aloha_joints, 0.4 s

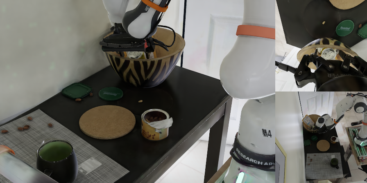R joints -24 18 8 -125 -50 147 88, 559 -212 137, 10 -42 -90, 90 43 -10, 88. Camera -249 753 756, 55 -66 -52, -77 -64 0
[-0.427, 0.308, 0.148, -2.189, -0.879, 2.558, 1.535, 1.00]

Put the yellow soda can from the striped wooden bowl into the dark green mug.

[-0.428, 0.302, 0.148, -2.193, -0.878, 2.558, 1.534, 0.38]
